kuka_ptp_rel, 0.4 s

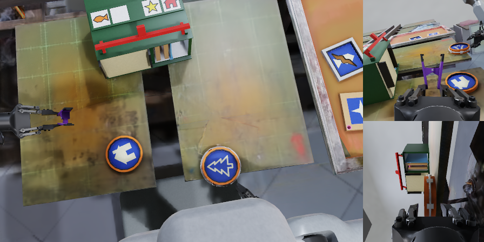R joints -79 14 -57 112 142 38 -82, 160 -176 17, 85 53 1, 1 0 -100, 49. L joints 0 -16 42 -74 -58 -25 85, 426 291 129, -2 -93 -38, -98 9 -17, 30. Camera 112 5 1153, 24 -4 -97, -18 -98 0

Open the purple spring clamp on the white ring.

R: PTP_REL {A1 -0.94, A2 -8.21, A3 5.69, A4 0.13, A5 -13.17, A6 -7.35, A7 6.29}
R: GRIP(50.2)
L: GRIP(0.0)
